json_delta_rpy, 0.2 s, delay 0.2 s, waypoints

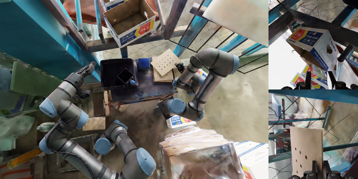R 323 -576 625, 84 13 -53, -53 -7 -85, 13. L 432 81 1181, 51 -74 -43, 40 65 -65, 30. Camera 83 9 1886, 17 -9 -98, -47 -88 0

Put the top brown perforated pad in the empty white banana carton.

{"right": {"position": {"x": 0.0, "y": -0.4, "z": 38.6}, "rotation": {"roll": -0.5, "pitch": 0.0, "yaw": 0.0}, "grip": 0.00}, "left": {"position": {"x": -0.7, "y": -0.3, "z": 0.1}, "rotation": {"roll": -0.3, "pitch": -0.2, "yaw": 0.3}, "grip": 0.34}}
